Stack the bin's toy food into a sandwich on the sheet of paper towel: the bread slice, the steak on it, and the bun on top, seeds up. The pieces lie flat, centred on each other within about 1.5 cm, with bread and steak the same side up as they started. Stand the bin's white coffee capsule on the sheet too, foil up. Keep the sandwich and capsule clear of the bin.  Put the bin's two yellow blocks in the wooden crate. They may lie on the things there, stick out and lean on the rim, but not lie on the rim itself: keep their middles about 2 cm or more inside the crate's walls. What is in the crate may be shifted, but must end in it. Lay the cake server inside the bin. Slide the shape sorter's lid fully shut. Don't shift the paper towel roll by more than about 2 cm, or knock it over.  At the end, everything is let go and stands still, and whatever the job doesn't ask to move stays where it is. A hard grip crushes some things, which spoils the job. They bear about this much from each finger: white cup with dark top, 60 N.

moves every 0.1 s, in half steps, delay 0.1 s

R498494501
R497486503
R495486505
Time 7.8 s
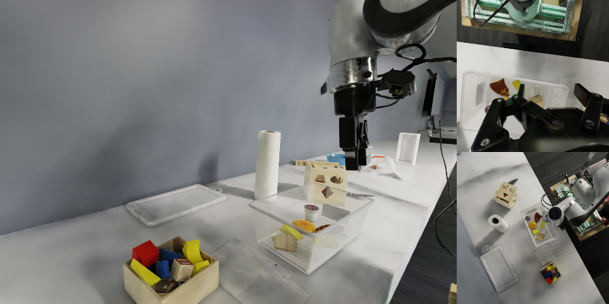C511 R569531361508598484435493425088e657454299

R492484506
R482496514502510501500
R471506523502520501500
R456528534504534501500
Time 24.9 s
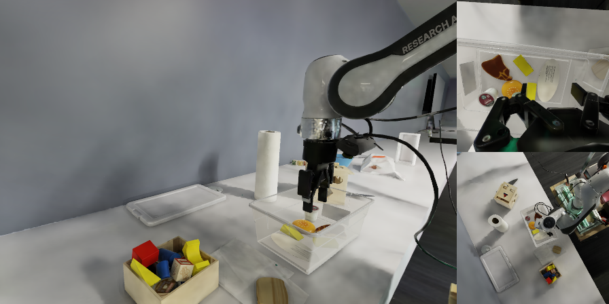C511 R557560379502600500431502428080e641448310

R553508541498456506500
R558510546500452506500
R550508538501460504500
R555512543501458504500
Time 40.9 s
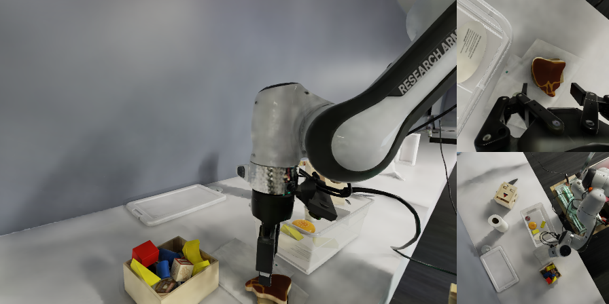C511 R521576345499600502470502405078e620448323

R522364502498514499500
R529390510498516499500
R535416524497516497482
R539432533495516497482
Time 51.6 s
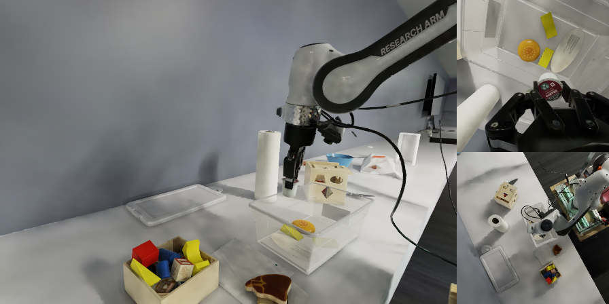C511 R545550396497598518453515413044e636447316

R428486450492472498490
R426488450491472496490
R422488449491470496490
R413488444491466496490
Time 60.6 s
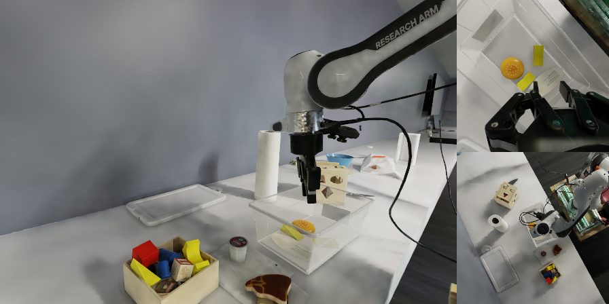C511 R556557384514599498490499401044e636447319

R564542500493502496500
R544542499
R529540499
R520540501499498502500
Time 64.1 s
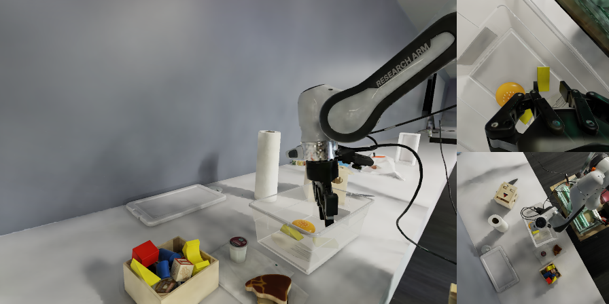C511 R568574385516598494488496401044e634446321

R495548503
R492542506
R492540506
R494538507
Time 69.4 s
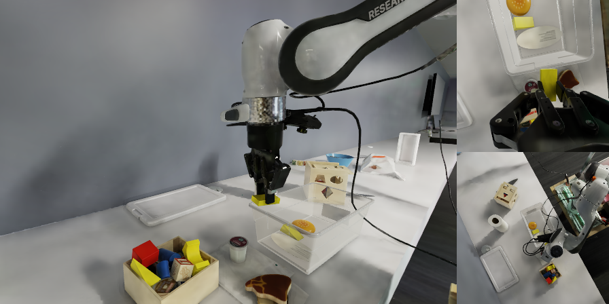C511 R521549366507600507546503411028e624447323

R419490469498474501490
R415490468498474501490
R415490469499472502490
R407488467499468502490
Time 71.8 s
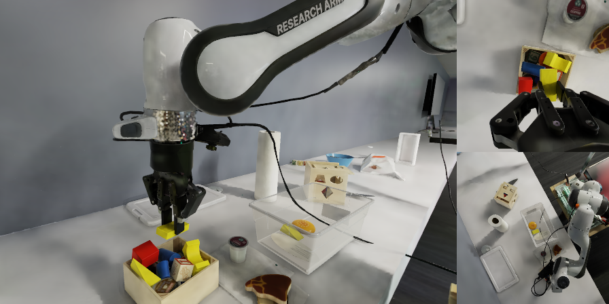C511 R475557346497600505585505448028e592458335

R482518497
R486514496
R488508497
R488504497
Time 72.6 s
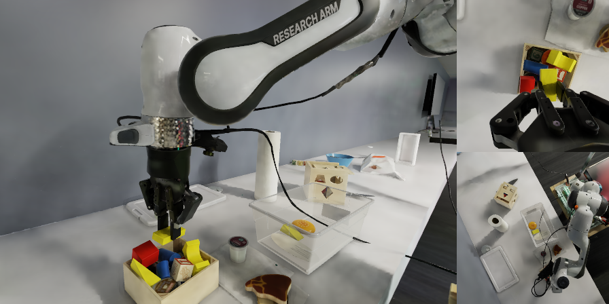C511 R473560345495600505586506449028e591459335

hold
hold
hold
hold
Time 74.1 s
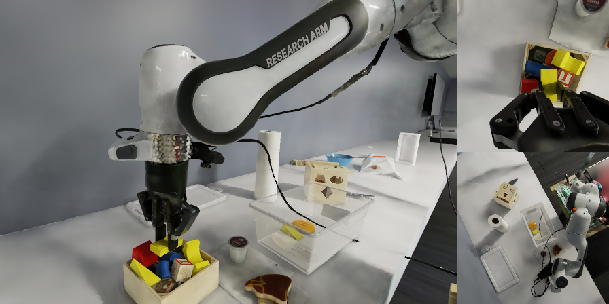C511 R471566346495600505586507450028e588461336

R504516501
R504516499
R504518499
R504514499
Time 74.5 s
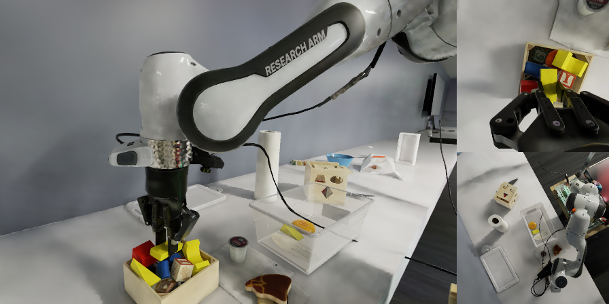C511 R471568346495600505586507450028e587462336

R504510499
R502506501
hold
hold
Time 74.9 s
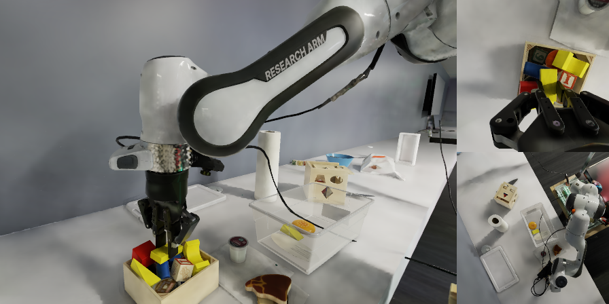C511 R471570346495600505586507450028e587462336

hold
hold
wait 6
R502500499501500498514
R502500499500500500510
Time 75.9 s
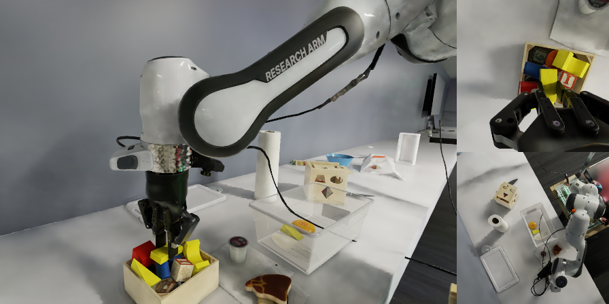C511 R471570346495600505586507449028e587462336

R502500501500500500510
R502498501
R498494501
R498494501
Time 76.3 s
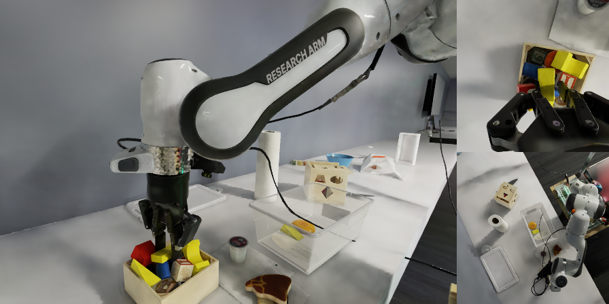C511 R472571346495600505586507449038e587462336

R498494501
R498494499
R498494499
R500494500
R500494500
R500466500
R500438500500504500500
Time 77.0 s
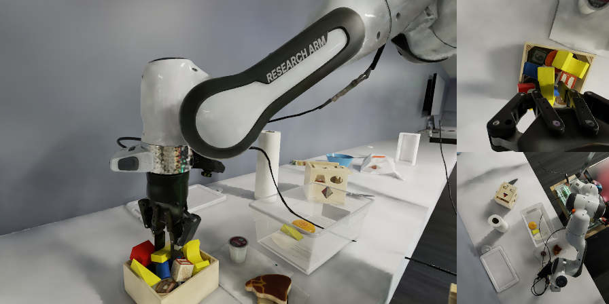C511 R472570346495600505586507449038e587462336

R504434501499508498500
R512440501499514498500
R528454505497522495500
R539464510495528497500
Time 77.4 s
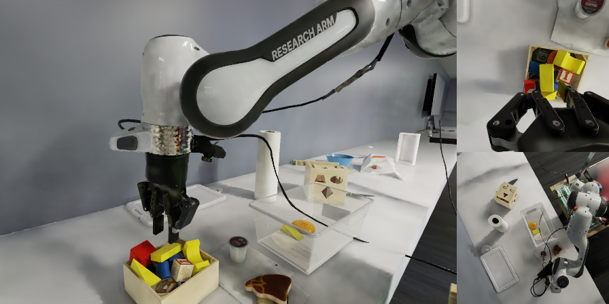C511 R471561348492599508584511446038e590459335

R560470524493540496500
R578472535493548496500
R594476543494554498500
R602478543494556498500
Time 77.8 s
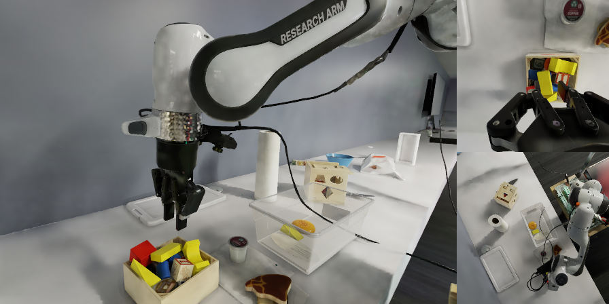C511 R476557352493599508572511431038e595457334

R607484542494556498506
R605488540494556500506
R603492541496556501505
R601494541495558503500
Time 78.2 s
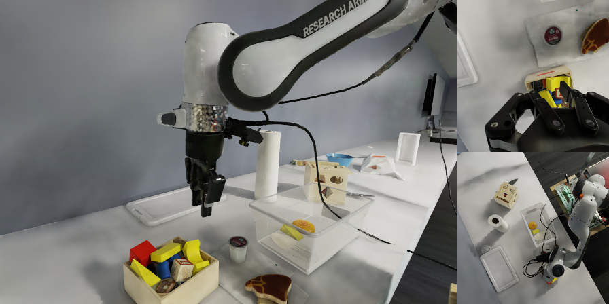C511 R488554361495599509549510414044e604452332

R597494540497558503500
R593496539497558505500
R591496540498556506500
R591498540498556506500
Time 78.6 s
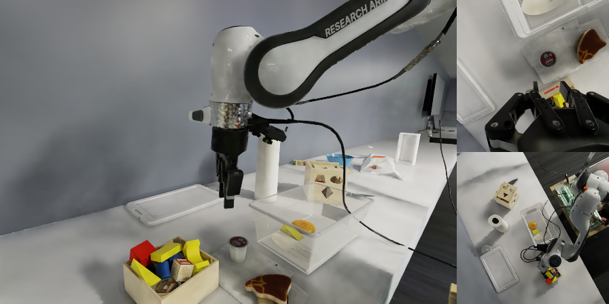C511 R501552369497599511522511403044e613449330

R591498540498556506500
R588498542498556506500
R588496542498556506500
R586496541498556506500
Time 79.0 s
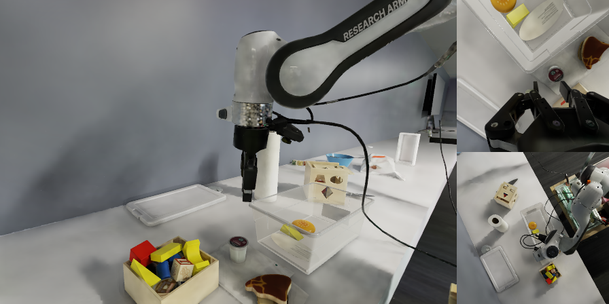C511 R514552377498599513494513401044e620448327

R586496541498556506500
R586496541501556504500
R586500541501556504500
R586502543501556504500
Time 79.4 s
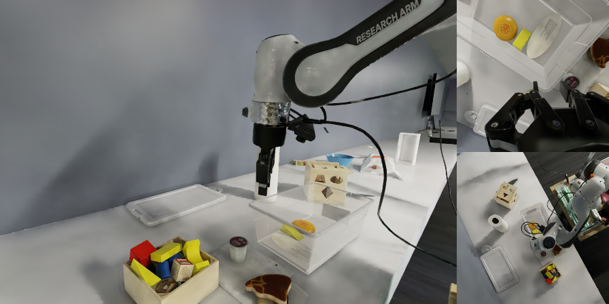C511 R526551385500599514465513407044e627447324

R586512543501556502500
R585518545501556502500
R576532541504554501500
R567542538504550501500
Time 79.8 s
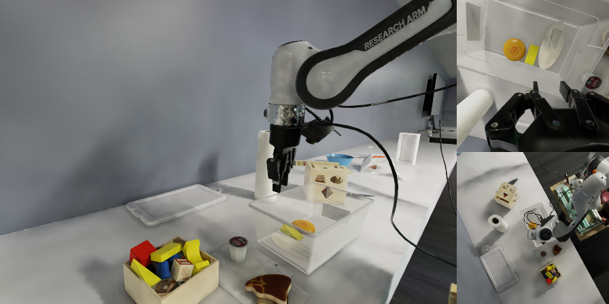C511 R538552392502599514440512421044e631446322

R552554530504546499500
R541558523504540499500
R528554518502532499500
R517554513502520499500
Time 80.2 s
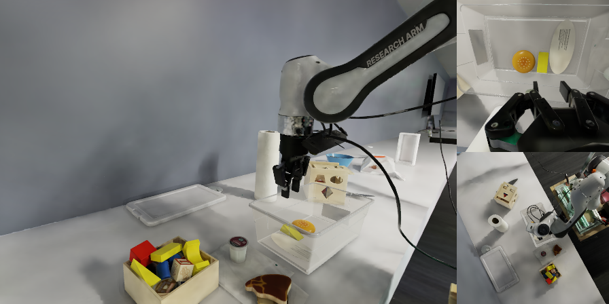C511 R546558397505599515423513438044e631446322

R508548508501510498500
R504544507
R502538507
R500534506
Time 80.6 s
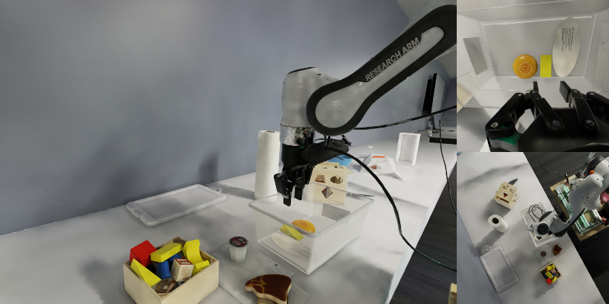C511 R548564397505599515419513443044e630446323

R500532508
R500530508
R502530507
R502526507
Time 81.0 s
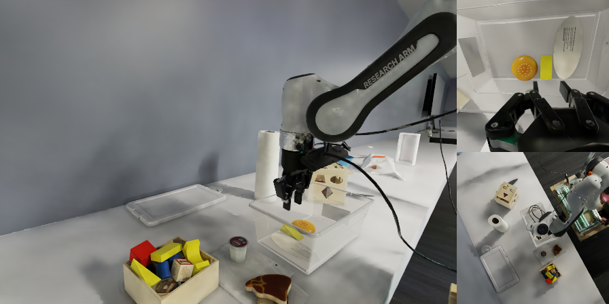C511 R548567398505599515419513443044e628447325

R502522507
R500516506
R500512506
R498510506
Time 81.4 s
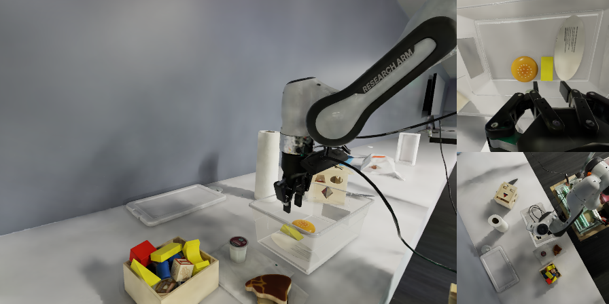C511 R548569398505599515419513443044e627447325

R500510506
R499510504
R497506503
R496502501
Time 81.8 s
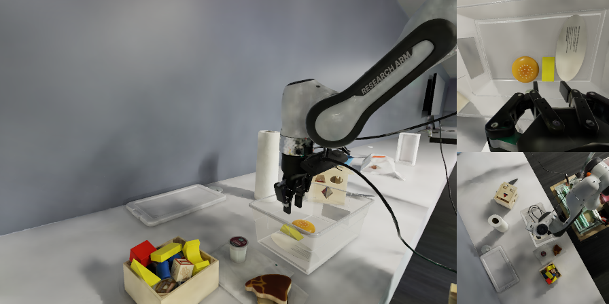C511 R549570398506599515419514443044e627447326

R496498501
R497496503
R497496503
hold
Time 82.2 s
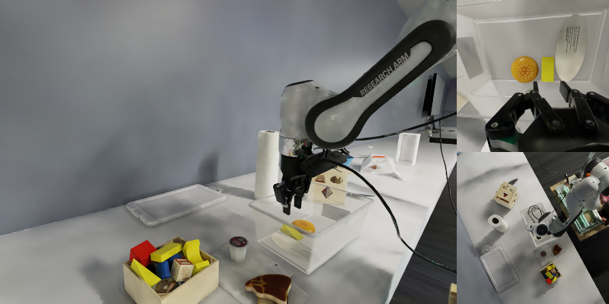C511 R548570398506599515419514443044e626447326

hold
hold
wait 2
R502524499
R502544499
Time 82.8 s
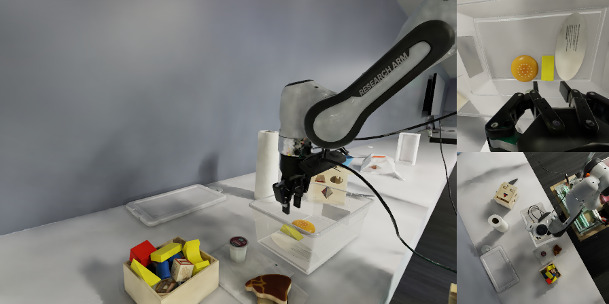C511 R548570399506599515419514443044e626447327

R502556499
R502548499
R503544497
R503538497
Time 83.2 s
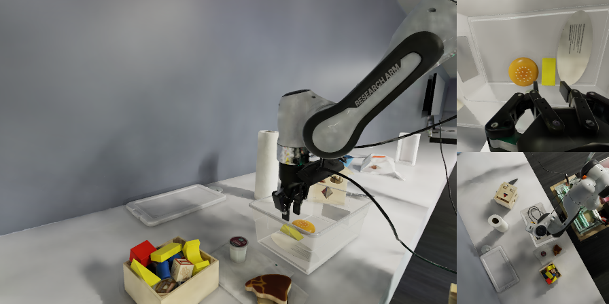C511 R548577399508599515419515443044e623447330

R503534497
R503530495
R503524495
R502522494
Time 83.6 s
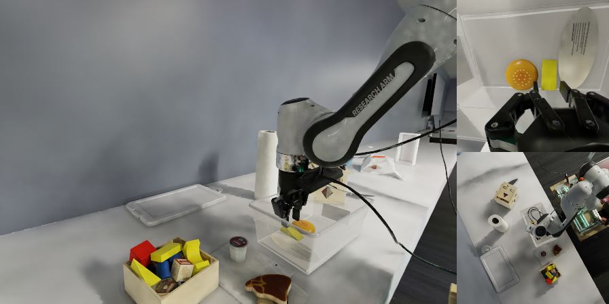C511 R548581399508599515419515443044e620448332

R503520497
R503522497
R503522497
R503516495
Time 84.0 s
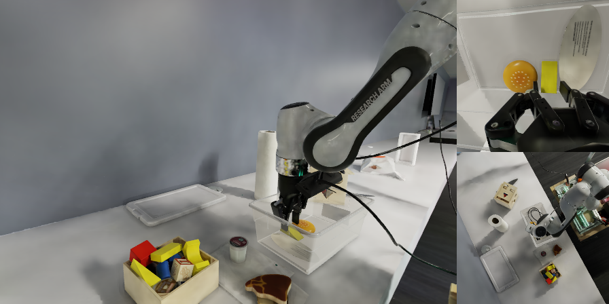C511 R548584399508599515419515443044e619448334

R503510495
R503506495
R503502495
R503502495
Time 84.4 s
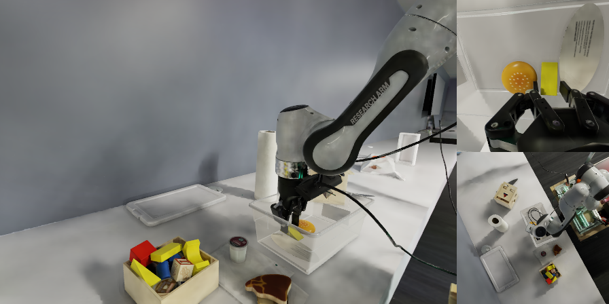C511 R548585399508599515419515443044e618449335

R505502495
R505500497501502502460
R504498499502502501460
R502496499500502500460
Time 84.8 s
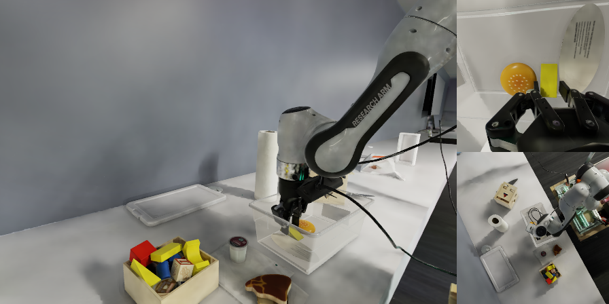C511 R548586399507599515419514443037e618449335

R502494499500500500468
R502494499500500500471
R502494499500500500471
R501496498500500500471
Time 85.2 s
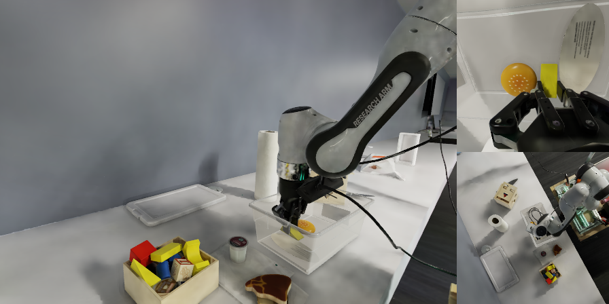C511 R549586399506599515419514443029e618448334

hold
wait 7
R502472499
R503442497
R500412492500492500490
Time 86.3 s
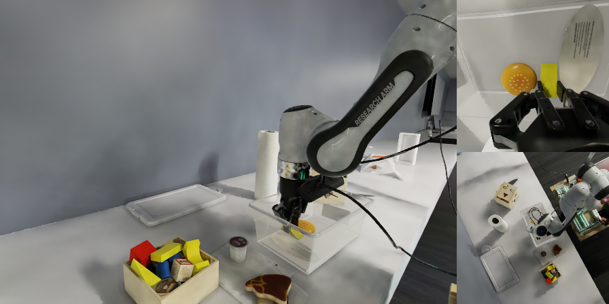C511 R549584398506599516419514444029e620448333

R493390488501484502490
R480384474503470503490
R468388463503460505490
R450400446503450505490
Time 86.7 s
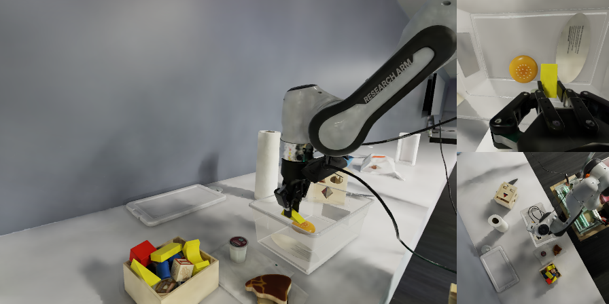C511 R548571398504598518423514438029e627447325

R436410436502446507490
R429428432502446507490
R427442433503450505490
R438458445501458504490
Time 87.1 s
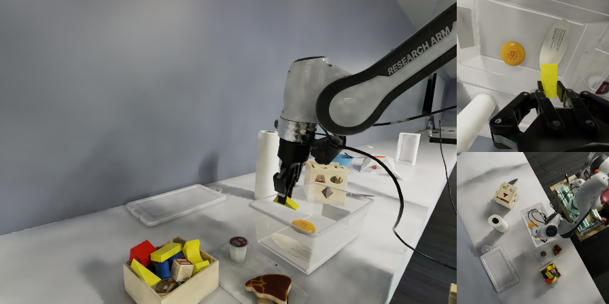C511 R539558389495598521440514421029e634447318

R436466446499458504490
R429470446499458504490
R432474451498460506490
R425476447500460506490
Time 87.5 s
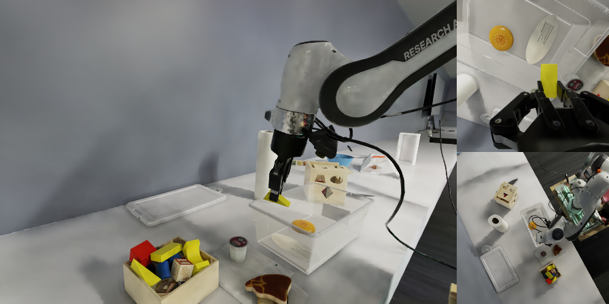C511 R530553381489597521457515411029e636447317

R419480446500458508490
R420482452500460508490
R414484449497458510490
R408486449497456510490
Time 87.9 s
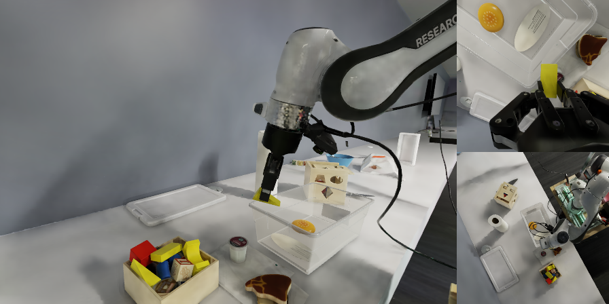C511 R522550372483597520474515405029e636447317

R413490454497460510490
R409492451497460510490
R406490449497458510490
R411492452497460510490
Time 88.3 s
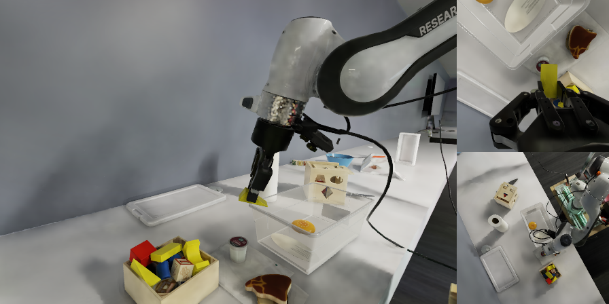C511 R513547365476596516493515401029e634447319

R406490449496458509490
R402492448496458509490
R409492453496460509490
R405500450496460509490
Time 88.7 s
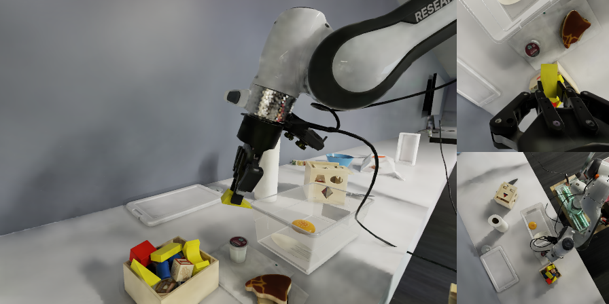C511 R503545356470595510511514402029e631447321

R402508448496458509490
R416512459496466507490
R422522465496468507490
R427530473496470507490
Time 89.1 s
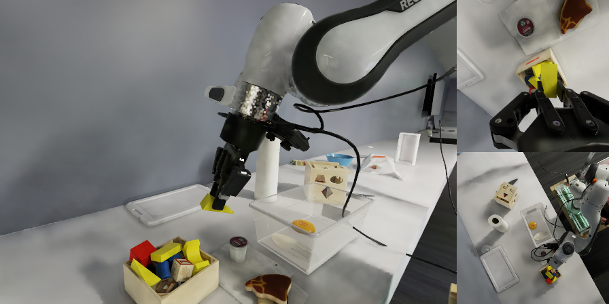C511 R494545348466594503529513405029e625447323

R434538476496470507490
R441542480498474508490
R451538489498480508490
R460536494498486506490
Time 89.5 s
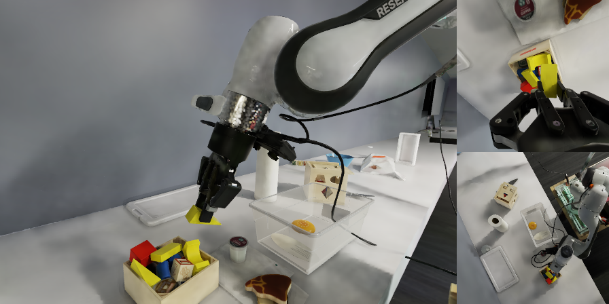C511 R488550344465593497540512409029e619448325

R465532499499492504490
R469526500499494504490
R471524501499496504490
R471524501499496504490
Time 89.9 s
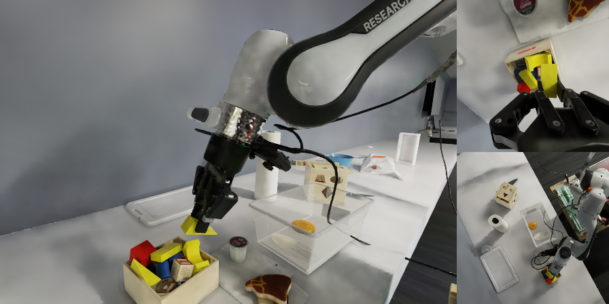C511 R487554343465593496544512411029e616448326

R471524501
R473526501
R473520501
R475514502
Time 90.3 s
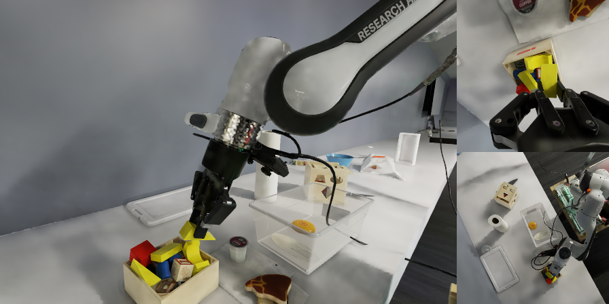C511 R486557343465593495544512411029e614449326

R477508502
R477506500498498506490
R477504500498498506490
R481506501
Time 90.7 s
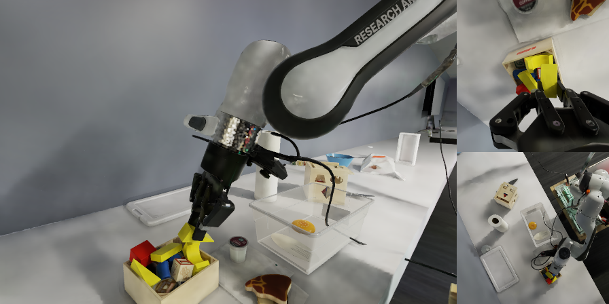C511 R485557343464593495544512411029e613449327

R485506502
R491504502
R496500501
hold
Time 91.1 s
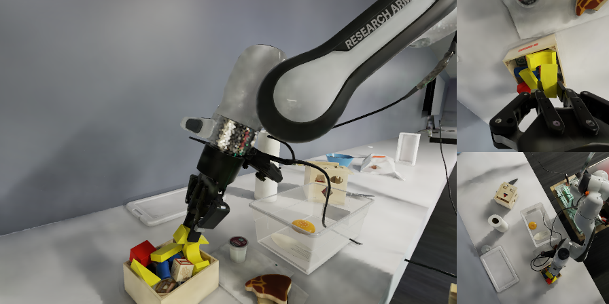C511 R483558343463593494545513411029e611449327

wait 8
R504514499
R504528499
R504538499
R502538501
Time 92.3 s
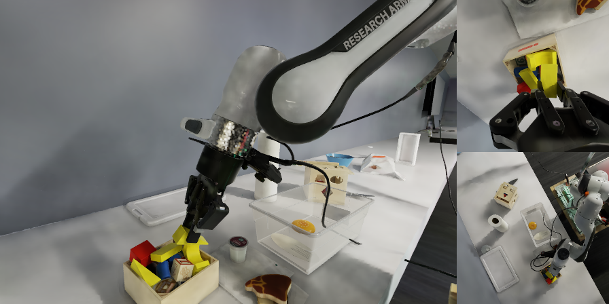C511 R483559343463593494544512411029e610450328

R498536499
R496532499
R496530499
R498530499
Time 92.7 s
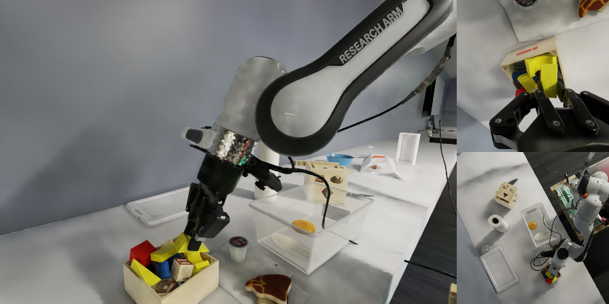C511 R483563344463593494544512411029e609450328

R498526499
R499524498
R499524498
R499520498
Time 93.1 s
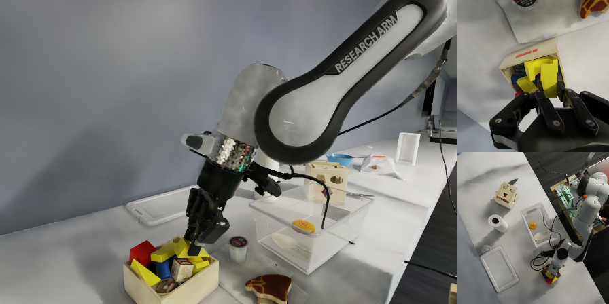C511 R483566344463593494544512411029e607451329

R499518498
R499514498
R497510497
R499510498
